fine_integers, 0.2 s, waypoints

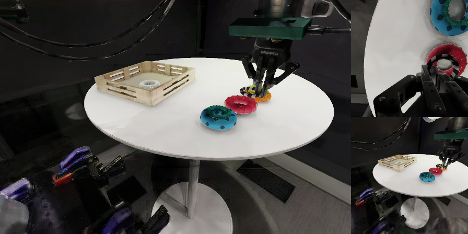R 619 -148 75, 1 1 -100, -2 100 1, 11. Camera 163 -321 262, 56 65 -52, 75 -67 -2
61875,-14819,7464,-345,31276,117,1067

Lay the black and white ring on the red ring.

62800,-12093,7048,-54,31396,46,0
